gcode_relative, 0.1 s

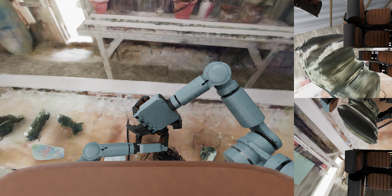R 383 -27 209, 90 -2 -44, 11 -95 28, 143, tips -79 -43 124, -125 -203 93, -100 -216 88, -14 -82 62, 6 -92 53. L 376 -35 104, 96 1 28, 1 -100 2, 81, tips -107 54 119, -87 149 115, -49 124 107, -12 82 60, 8 91 52. Base. Head 0 50. Camera 59 -1 679, 64 0 -77, 0 -100 0

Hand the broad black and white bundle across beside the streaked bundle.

T1 G91 G1 X0.2 Y0.5 Z-0.5 A0.1 B0.0 C0.0 S145.0
T2 G91 G1 X0.0 Y0.0 Z0.0 A0.0 B0.0 C0.0 S33.5
